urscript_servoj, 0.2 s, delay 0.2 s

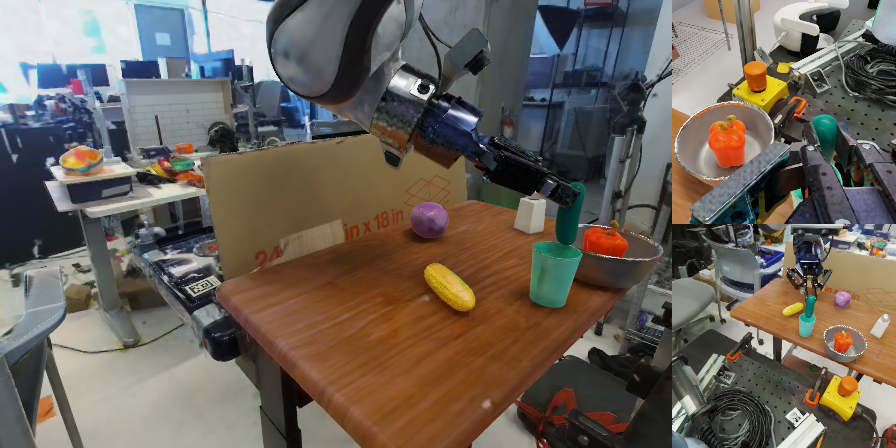R joints 34 50 -29 -85 -7 72 -30, 461 -6 136, -75 -50 -43, -55 84 0, 19. Camera 275 431 253, 76 -55 -35, -59 -81 -1
servoj([0.5983, 0.8730, -0.5115, -1.4828, -0.1157, 1.2568, -0.5267])
rq_move(199)

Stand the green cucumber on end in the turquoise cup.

servoj([0.5957, 0.8969, -0.5084, -1.4794, -0.1011, 1.2758, -0.5189])
rq_move(255)
